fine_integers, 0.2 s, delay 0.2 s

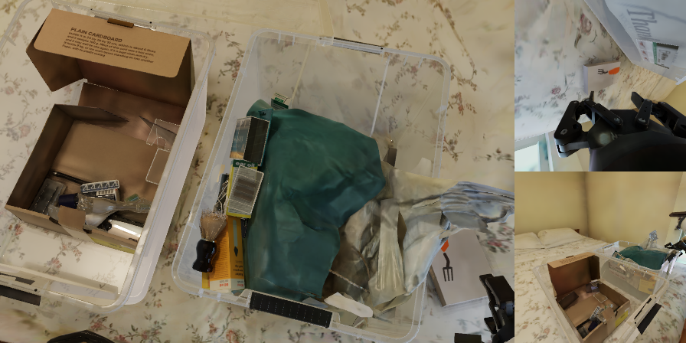R 439 -243 87, 63 9 -77, 68 43 60, 86. Camera 267 132 958, 32 8 -94, 25 -97 0
43900,-24261,8653,13271,21742,5789,8631

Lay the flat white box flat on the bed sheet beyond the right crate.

43932,-24253,8522,13494,21825,5713,8604
